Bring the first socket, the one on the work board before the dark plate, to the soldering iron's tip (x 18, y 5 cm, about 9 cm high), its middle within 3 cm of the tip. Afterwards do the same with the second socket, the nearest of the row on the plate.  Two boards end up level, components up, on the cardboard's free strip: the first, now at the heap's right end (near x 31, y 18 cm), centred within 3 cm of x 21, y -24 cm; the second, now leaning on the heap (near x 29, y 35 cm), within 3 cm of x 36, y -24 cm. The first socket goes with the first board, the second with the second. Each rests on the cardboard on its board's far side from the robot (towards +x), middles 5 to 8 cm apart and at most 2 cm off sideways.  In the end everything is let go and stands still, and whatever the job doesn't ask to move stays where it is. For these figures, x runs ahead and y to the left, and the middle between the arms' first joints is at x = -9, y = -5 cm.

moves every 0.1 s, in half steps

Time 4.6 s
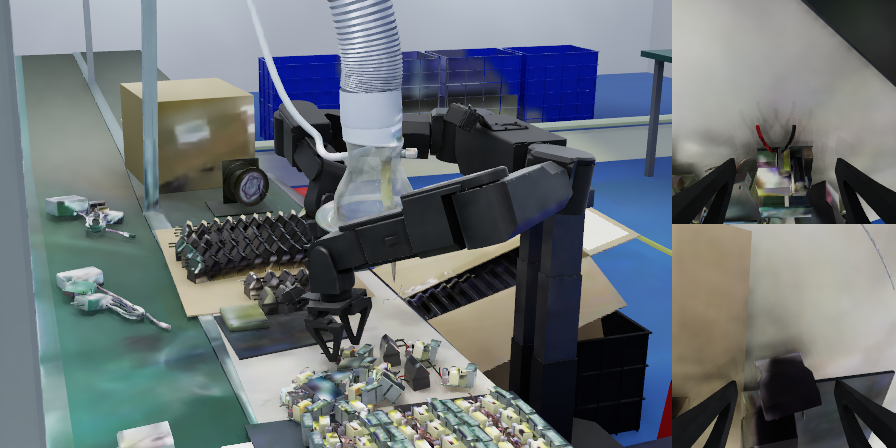C517 R498676708511597477541474413074e479600785 L503678645513599494549499587076e555594608

R501512503 L509512499
R501510503 L509512499
R501510503 L509512499
R501510503 L507510498
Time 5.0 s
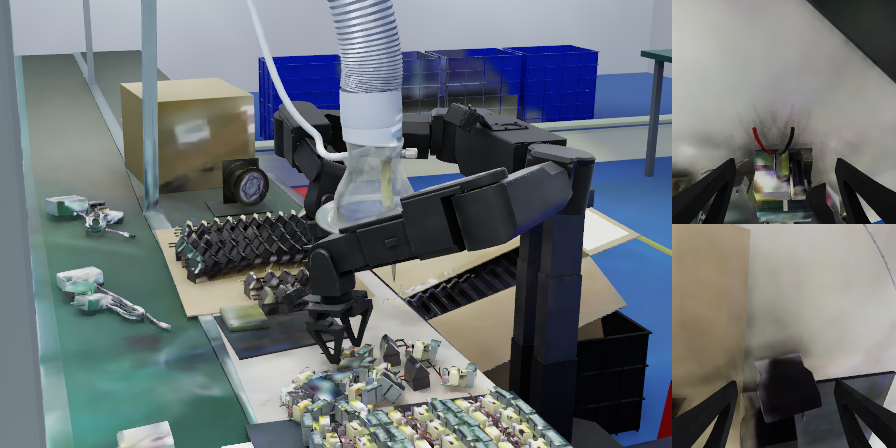C517 R498676708511597477541474413074e479600785 L504679645514599494549499587076e554594608

R501510503 L505504497
R503508503
R501504503
hold
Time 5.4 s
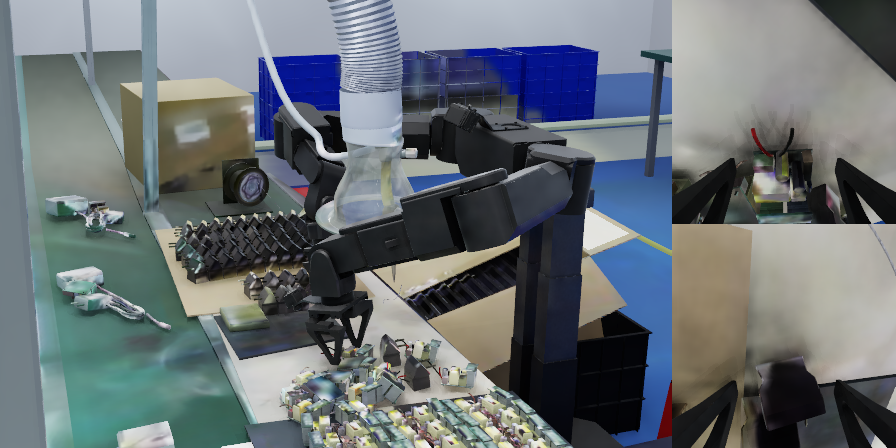C517 R499677708511597477541474412074e479601785 L504679645514599494550499587076e554594608

hold
R500502500500500500460 L501502498500500500460
R500502500500500500460 L501500498500500500460
R500500500500500500469 L501500498500500500467
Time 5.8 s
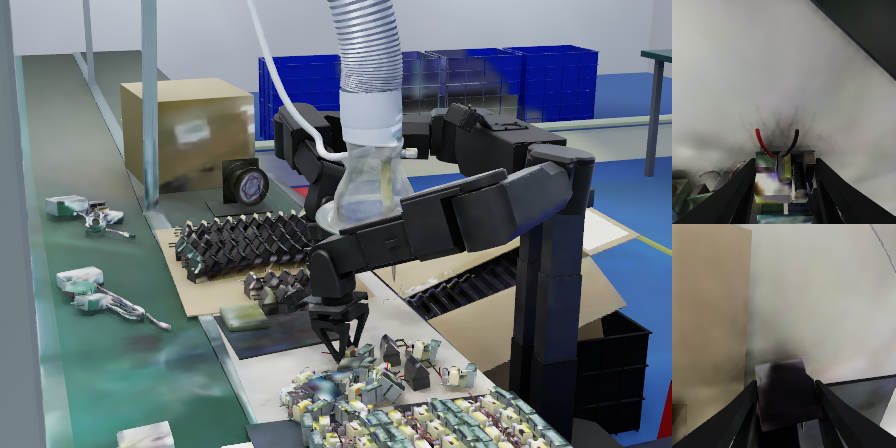C517 R499677708511597477541474413043e479601785 L504679645514599494550499587044e554595608

R499500502500500500487 L500500500500500500486
R499500502500500500487 L501500498500498500486
R499500502500500500487 L501500498500500500486
R514484509494502498490 L483470507499500504490
R529466515487502496490 L463440512498498506490
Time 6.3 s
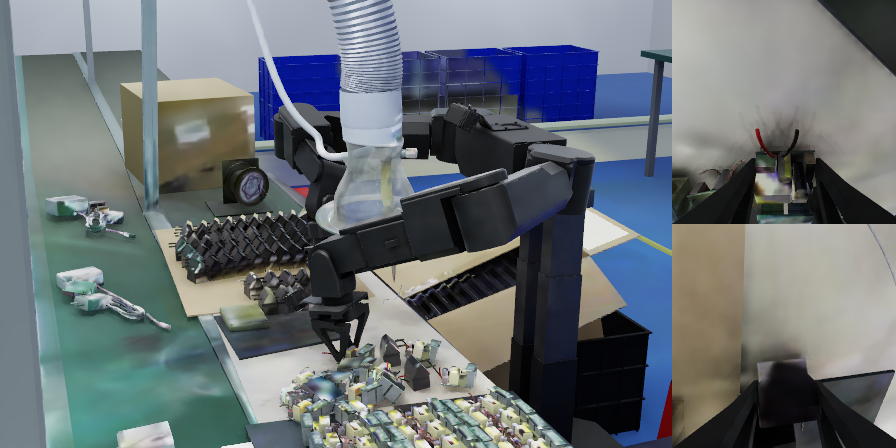C517 R500676708511596474541472413041e479602786 L504678645515599494549498587044e553594609

R543446496464500487489 L431422533507506504490
R535432473445500487489 L399414550513514504490
R584452499451492502489 L387436568506534508490e417458573
R638478534463482518490 L389454575498550514490e410456587
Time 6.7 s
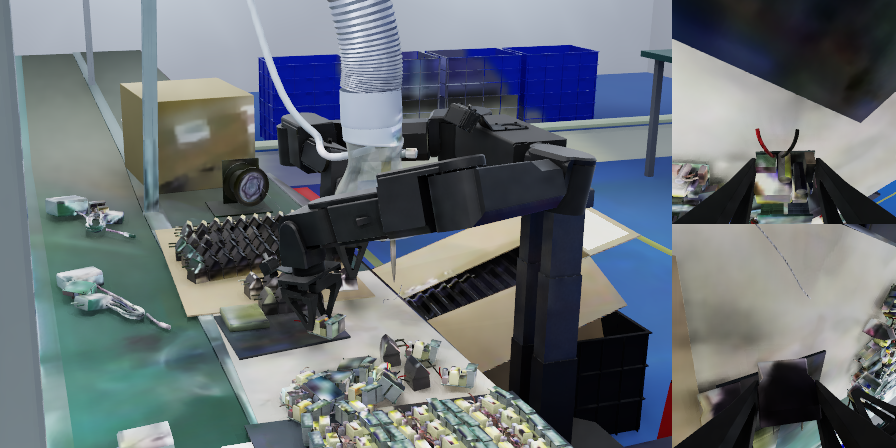C517 R510666704509583445542447427041e480609795 L490667655514599498564493577044e545589616

R673494528471464533490e493526462 L409474566490558512490
R658496503472460550490e487516385 L422494556488562511490
R607504472479466554490 L436506543492558506490
R571508453479472548490 L445512544493558502490
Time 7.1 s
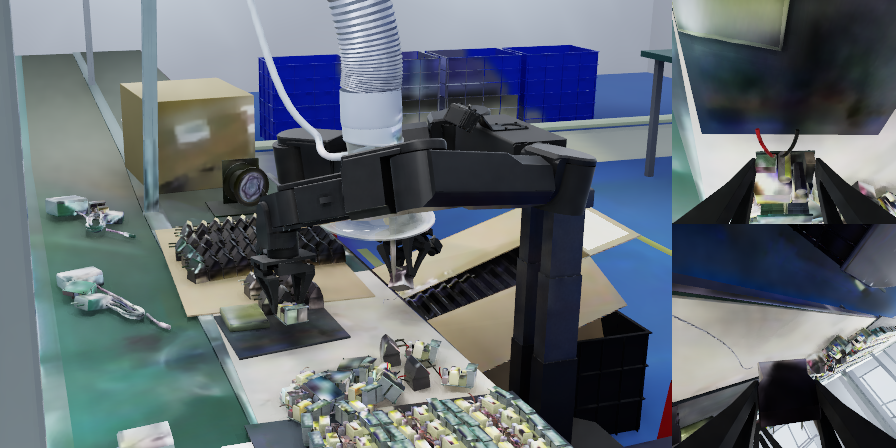C517 R533666702493571430572455447041e479614778 L477667663505599487592501540044e532587629

R509506450489492530490 L455528536495544503490e451512556
R489492442497498510490e506462445 L465536533499532502490e461518545
R473484446499504504490e504452468 L483540514496518499490
R474490463503504505490 L493544508
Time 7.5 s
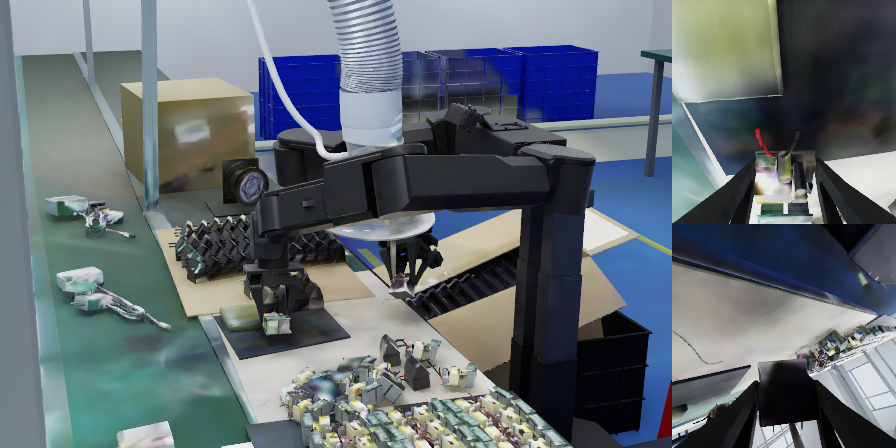C517 R532666693489569428577460450041e479612767 L472674667502599485598501521044e526591635

R493496481 L496534505
R499496489 L495522509
R499496496 L495510511
R499496496 L495504511
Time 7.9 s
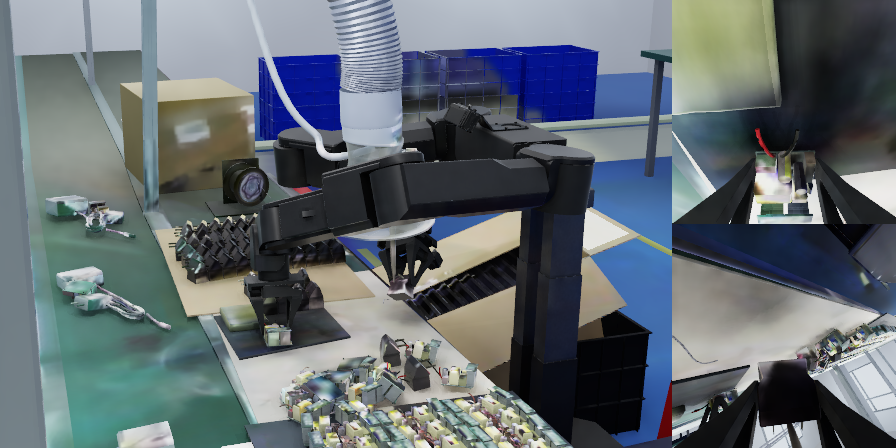C517 R532666691489569429577460450041e480611766 L472678666502599485598501521044e525594635

R499496496 L495500511
R499496496 L495498511
R499498497 L495498511
L495498511
L495498511
L496500507
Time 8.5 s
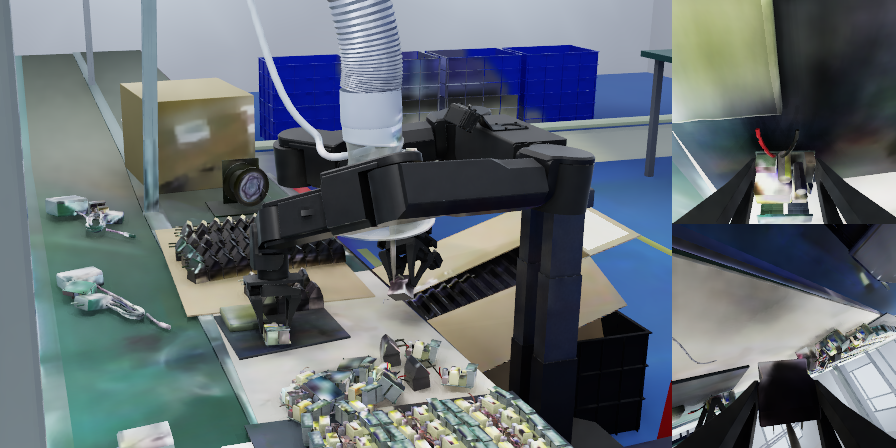C517 R532666691489569429577460449041e480611766 L472678668502599485598501521044e525594636

hold
hold
hold
hold
R505508533 L500500500500500500517
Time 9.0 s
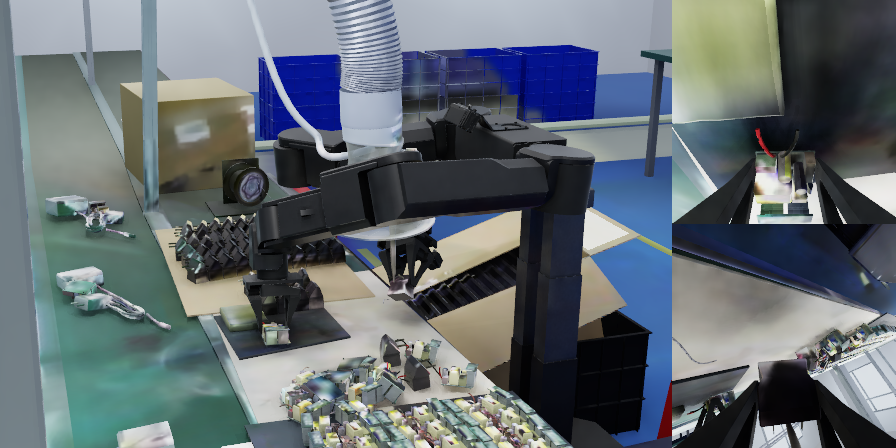C517 R531665691488568428577460450041e479611767 L472678668502599485598502521045e525594636

R507516565501502498490 L500500500500500500517
R478510604509514490490 L501466496499500502514
R441500624519528487490 L502430492
R402480621521542486490e508432666 L509406459503504511500
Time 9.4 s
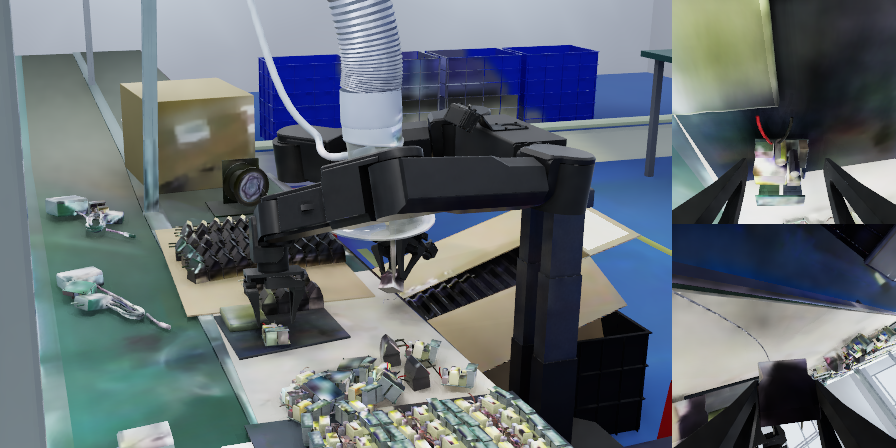C517 R526667709486576437566459437041e479611784 L472672668501599484598502519058e527591634

R391474615524548484490e525414665 L515400423505506518500
R380478618528554484490 L540430378509506519500
R384486617532558478490 L549454360509512526500
R385488609532562476490 L571480371514516523505
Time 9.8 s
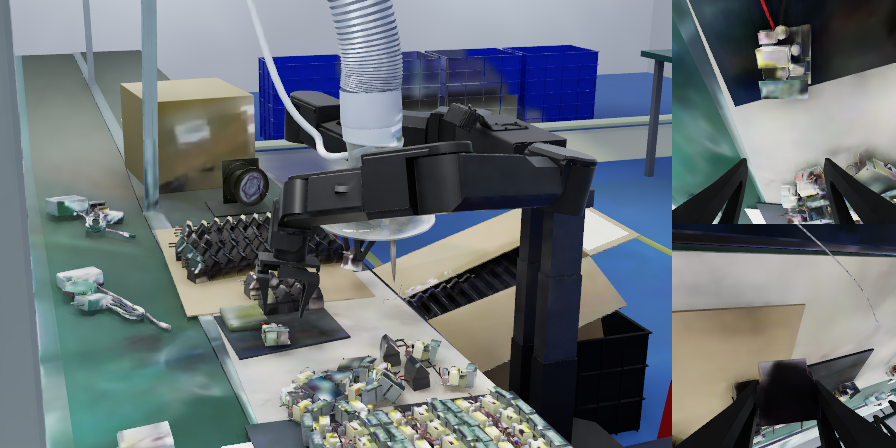C517 R507665732482591462535469411041e485597811 L478661644485598488598516510059e545586617

R387492603535562475490 L581494380514518521505
R395506589536562471490e529446534 L590494392512520521506
R400510574534562471490e516444503 L599496397511518518500
R421522547530548476490 L610484406509516518500
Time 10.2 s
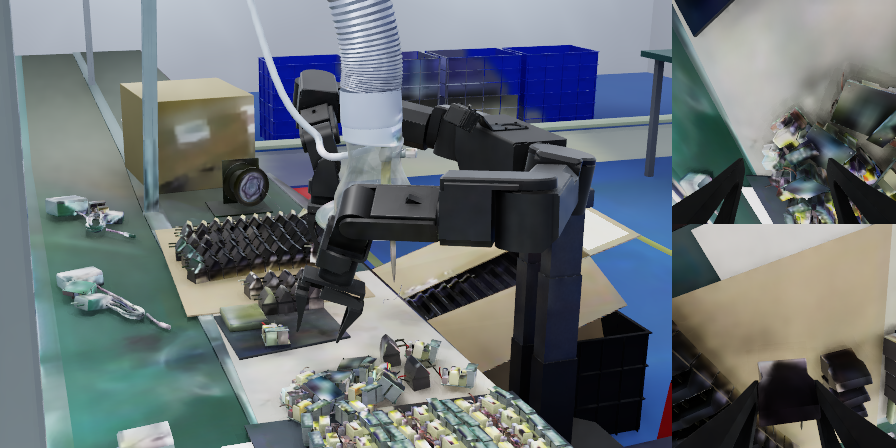C517 R489666748493599491493490401040e489588816 L494660621470595496595530496063e574594600

R442536520523536480490 L616476414507514519500
R483548501513516485490 L629488429505514516500
R503558503505506491490e485510472 L637500444509512513500
R510544507501500496490e494500486 L623524467509514513500
